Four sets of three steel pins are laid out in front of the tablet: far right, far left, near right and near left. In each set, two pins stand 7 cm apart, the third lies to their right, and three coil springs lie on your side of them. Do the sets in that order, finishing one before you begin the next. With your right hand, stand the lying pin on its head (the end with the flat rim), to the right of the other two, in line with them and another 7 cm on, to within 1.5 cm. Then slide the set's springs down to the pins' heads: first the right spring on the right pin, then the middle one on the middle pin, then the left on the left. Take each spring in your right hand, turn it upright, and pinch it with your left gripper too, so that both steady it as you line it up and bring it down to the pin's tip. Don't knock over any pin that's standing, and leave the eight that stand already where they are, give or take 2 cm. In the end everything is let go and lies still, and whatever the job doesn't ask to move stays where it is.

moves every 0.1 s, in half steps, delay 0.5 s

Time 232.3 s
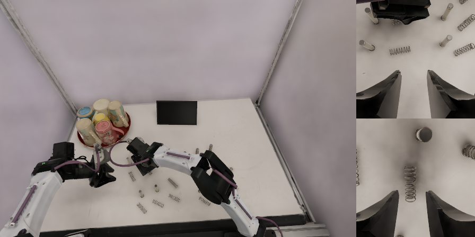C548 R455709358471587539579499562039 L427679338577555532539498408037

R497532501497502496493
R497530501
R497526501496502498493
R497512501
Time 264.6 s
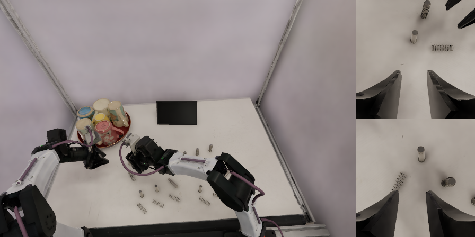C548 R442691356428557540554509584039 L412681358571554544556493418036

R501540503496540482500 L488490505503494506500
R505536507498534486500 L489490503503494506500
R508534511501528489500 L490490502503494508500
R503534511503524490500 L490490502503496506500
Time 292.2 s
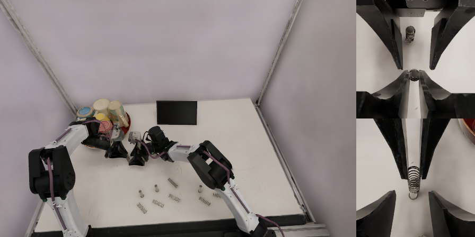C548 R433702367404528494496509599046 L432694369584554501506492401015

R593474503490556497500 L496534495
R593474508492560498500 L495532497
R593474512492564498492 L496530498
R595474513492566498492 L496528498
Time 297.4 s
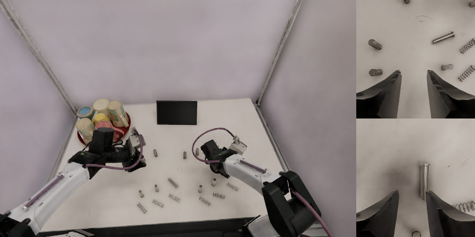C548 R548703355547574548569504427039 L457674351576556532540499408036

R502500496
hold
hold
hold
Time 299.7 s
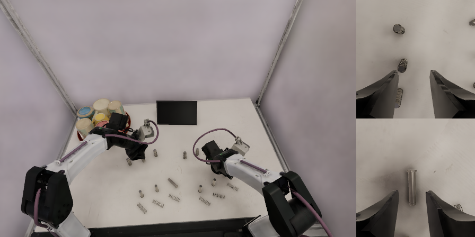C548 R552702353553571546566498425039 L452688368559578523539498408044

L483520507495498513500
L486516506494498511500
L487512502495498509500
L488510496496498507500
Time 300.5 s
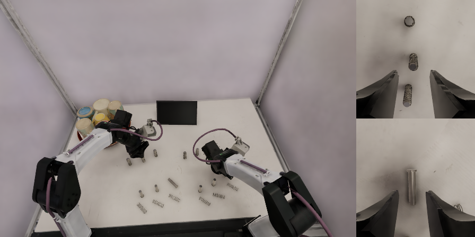C548 R552703353553571546566498425039 L449692372551584520539498408044

L495506497
L497504496
hold
hold
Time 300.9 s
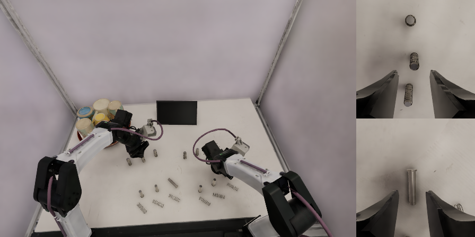C548 R552703353553571546567498425039 L449692372550584520539498408044

hold
hold
hold
hold
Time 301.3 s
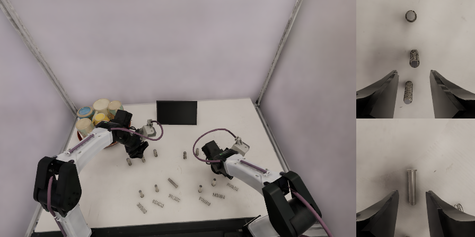C548 R552703353553571546567498425039 L448693371548585520540499408044

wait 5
L503522499
L505538503
L506548505
L509546514
L510534516
L510526516
L508520515505500498500
L506520514
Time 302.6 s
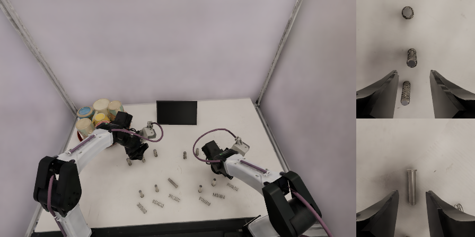C548 R552703353553571546567498425039 L447695370548586518540497408044

L505524512
L506526510
L506522510503500499491
L506516510504500497491
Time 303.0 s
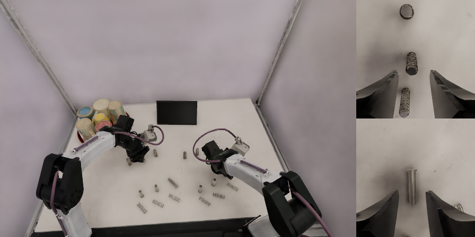C548 R552703353553571546567498425039 L447701371547586518540497408044

L506510510504500497489
L506506510503500499495
L507504508503500499491
L507502508503500499494
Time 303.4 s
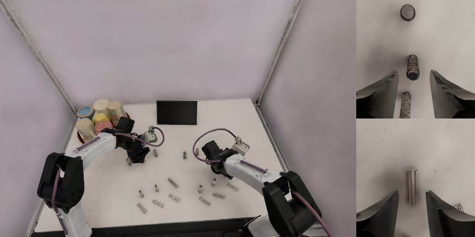C548 R552703353553571546567498425039 L447704371547586518540497408043

L506502510503500499491
L505502507503500499495
L504500505503500499486
L504498505503500499490
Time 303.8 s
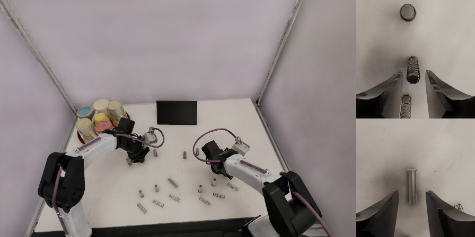C548 R552703353553571546567498425039 L447705371548586518540497408031

L504498502501500498492
hold
hold
hold
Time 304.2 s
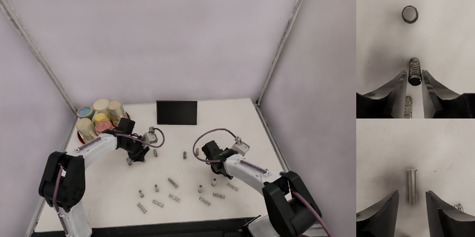C548 R552703353553571546567498425039 L448705372548586519540498408021

L501498498500500500507
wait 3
L499498502
L499498506503498499500
L498498508
L497498510505500498500
L496498512
L494500512505500498500
L494500511
L496500507
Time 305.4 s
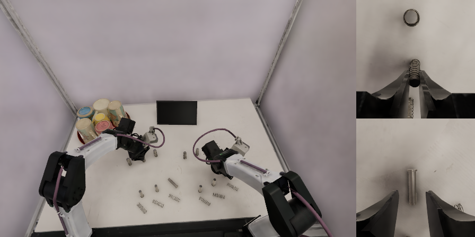C548 R552703353553571546567498425039 L448705372548585520540499408015

L495502504
L496502503
L495502502
L495502502
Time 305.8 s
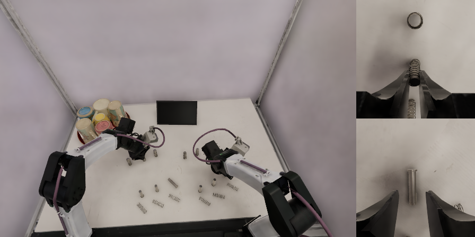C548 R552703353553571546567498425039 L448705373549585521540500408015

L495502502
L497500501
hold
hold
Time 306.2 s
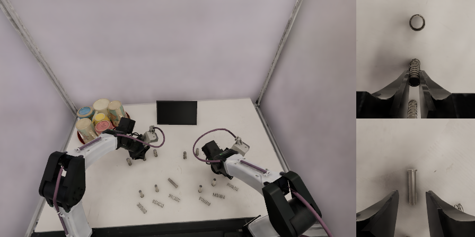C548 R552703353553571546567498425039 L449705374549584522540501408015

hold
L501500498500500500522
L501500498500500500522
L501500498500500500518
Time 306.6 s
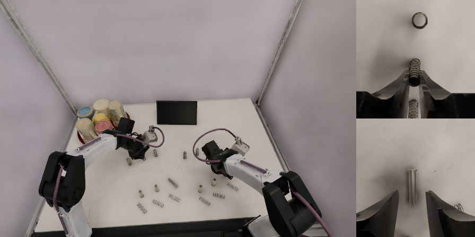C548 R552703353553571546567498425039 L448705374549584522540501408015

hold
hold
hold
hold
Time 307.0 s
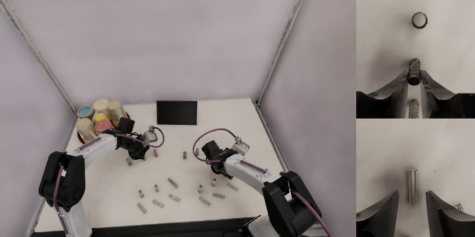C548 R552703353553571546567498425039 L448705374549584522540501408018

L502496501
L500494500
L500476500
L500460500
L500434500
L503408504
L508388493506500492500
L511382474508500484500
L522382437511500470500
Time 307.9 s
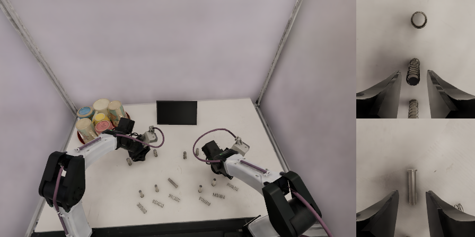C548 R552703353553571546567498425039 L448705374549585522540501408036

L533384411514500460500
L535408403511498456500
L537426425512498459500
L536440453511498465500
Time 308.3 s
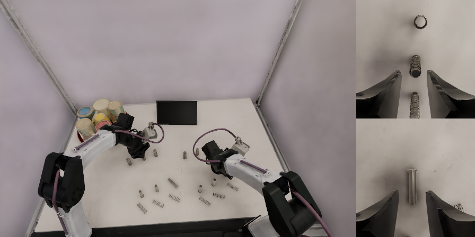C548 R552703353553571546567498425039 L448700375548585521540500408036

L533456467509500471500
L527464474505500478500
L524466476506500480500
L522466480507500483500
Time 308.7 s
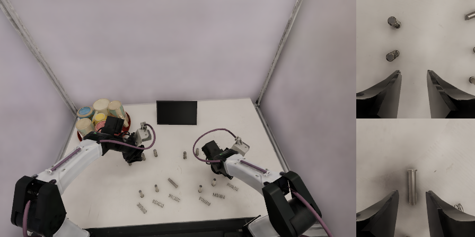C548 R552703353553571546567498425039 L450684362561574527539501408036

L519470481507500483500
L518470482506500485500
L517472484506500485500
L517472484505500487500
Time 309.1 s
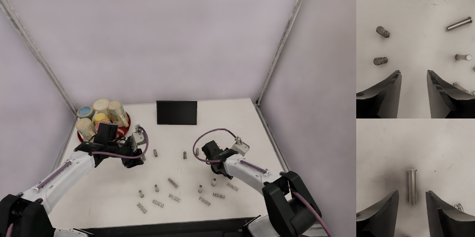C548 R552703353553571546567498425039 L453680356570566530540499408036

L515474483505500487500
L513476489505500491500
L510480494504500493500
L510482498503500495500
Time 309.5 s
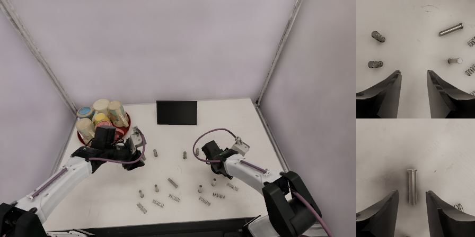C548 R552703353553571546567498425039 L455678353573561531540499408036

L510486498
L508486497
L508486497
L506488497
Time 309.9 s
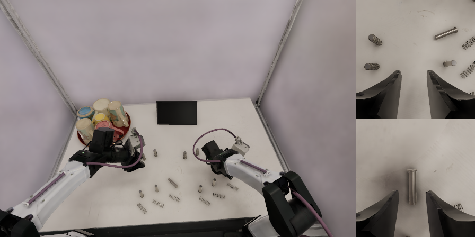C548 R552703353553571546567498425039 L456676351575558532540498408036

L505488498
L503492499
hold
hold
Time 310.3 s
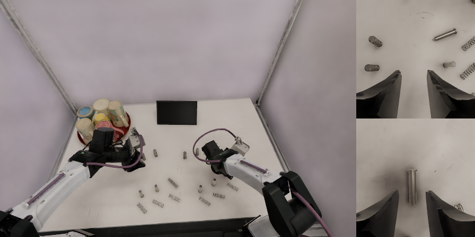C548 R552703353553571546567498425039 L456676351576557532540498408036

hold
R502514501
R504526502
R504540502500498500500
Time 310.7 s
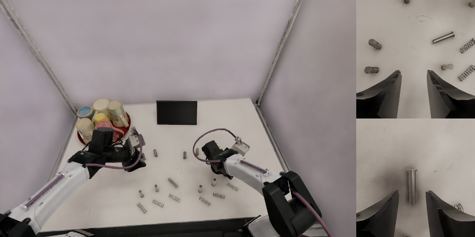C548 R552703353553571546567498425039 L457674351577556532540498408036

R503548504
R502548505
R501546507498496499500
R501536507
R502526505
R502518505498498499492
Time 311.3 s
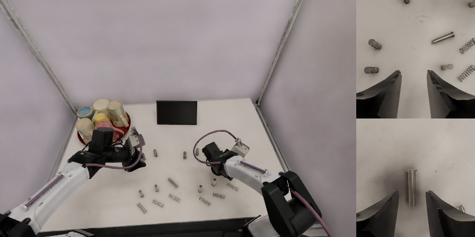C548 R552705353553571547567500425039 L457674351577556532540498408036

R504514502498500499492
R504514500496500498489
R506514497495500497494
R506514497495500497491
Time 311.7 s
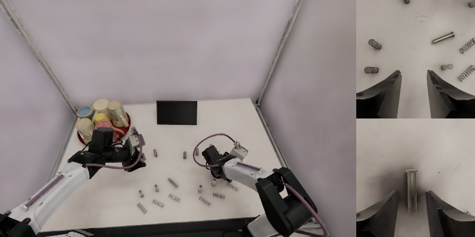C548 R552710353552571547567500426039 L457674351577556532540498408036

R505512496495500497495
R504506497496500498476
R501502498498500499479
R501502498497500501487
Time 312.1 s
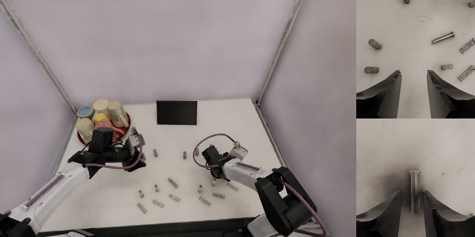C548 R552711354552570549568501426028 L457674351577556532540498408036

R501502498497500501492
R501502498497500501491
R499500497498500499491
R503480499
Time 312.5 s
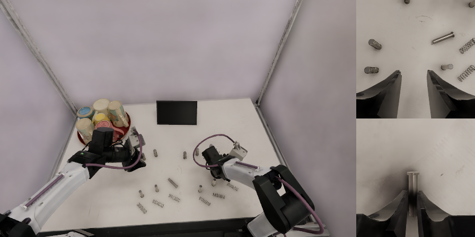C548 R553712354552571547568499426012 L457674351577556532540498408036

R508460502
R528458508497502501491
R544456519
R540476523505502503491
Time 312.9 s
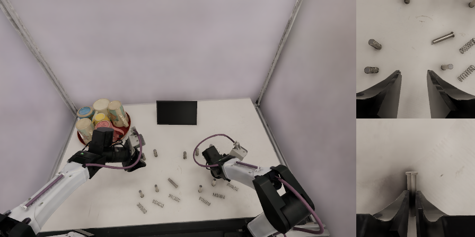C548 R553712354552571547568499426010 L457674351577556532540498408036

R526498525508498502491
R502510522510496503491
R495514518510496503491
R493506517508498502491
R494500515508498502491
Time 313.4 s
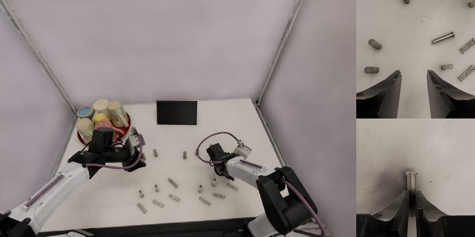C548 R558710353554573542565495424010 L457674351577556532540498408036

R495500509506498501491
R496500507
R497500505504500500514
R495498504504500502510
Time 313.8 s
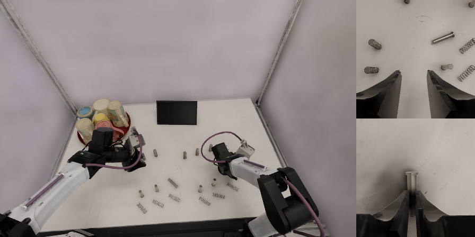C548 R561712354554573543566496425010 L457674351577556532540498408036

R496498503504500502511
R496496503
R496494503504500502518
R497490501502500501518
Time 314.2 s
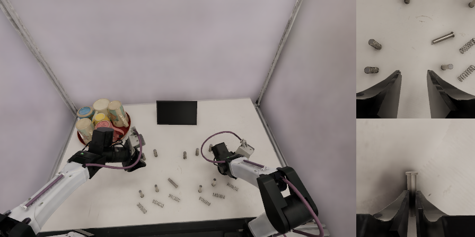C548 R560712356553572545566497425010 L457674351577556532540498408036

R497474501502500501513
R497458501
R493436496507500495500
R487414495515500488500
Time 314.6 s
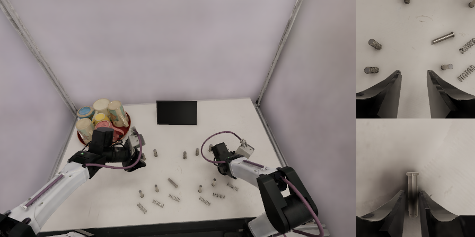C548 R560712356553571545566498425023 L457674351577556532540498408036

R482412495524500481500
R486420493530504473500
R501446494525508474500
R513466498520510479500
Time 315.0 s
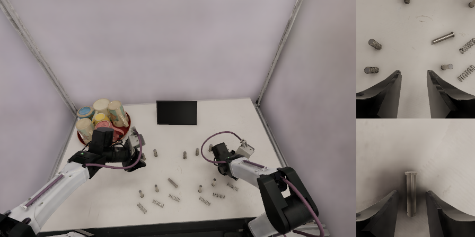C548 R561711355554572545566497425038 L457674351577556532540498408036

R518478500516510486500
R519490499514510487500
R513498498513508489500
R511494501514508491500
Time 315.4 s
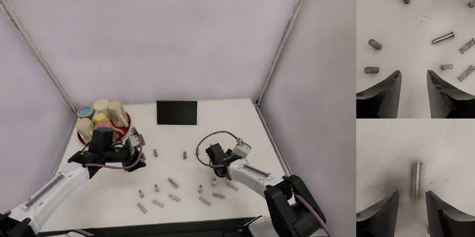C548 R556704354554567551570498428038 L457674351577556532540498408036

R506490505514506491500
R508486506511506492500
R508484506511506492500
R508486506508504493500
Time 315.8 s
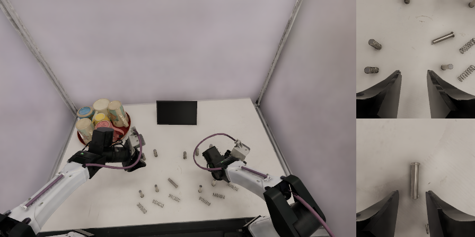C548 R556703354559561553569498427038 L457674351577556532540498408036

R508486506508504493500
R506486505507504495500
R505490503506504497500
R504494502
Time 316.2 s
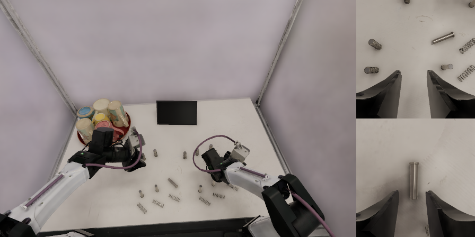C548 R556704353560559554568498427038 L457674351577556532540498408036

R502496501
hold
hold
hold
